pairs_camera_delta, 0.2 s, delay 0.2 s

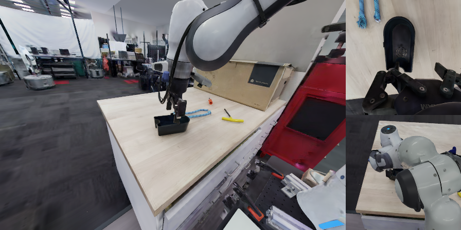R -3 3 476, -12 82 57, 34 57 -75, 88. Camera 341, 8 -88 -47

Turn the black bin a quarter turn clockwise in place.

position x=+8 y=+7 z=+10 rotation rx=+0.1 ry=+0.0 rz=+0.0 grip=-21
